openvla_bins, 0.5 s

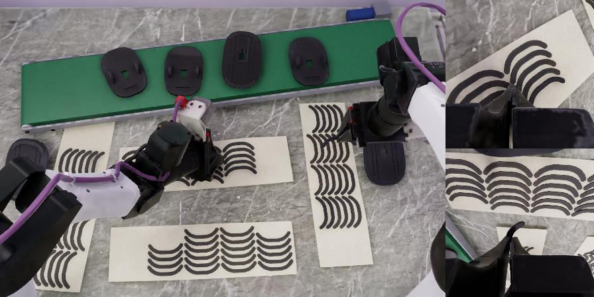R 234 -22 847, -4 28 96, 5 96 -28, 4. L -9 18 908, 61 -31 73, 79 25 -55, 0. Camera 863, 2 -39 -92

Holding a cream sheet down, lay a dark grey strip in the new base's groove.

174 118 140 136 128 128 0 128 128 128 128 128 128 0
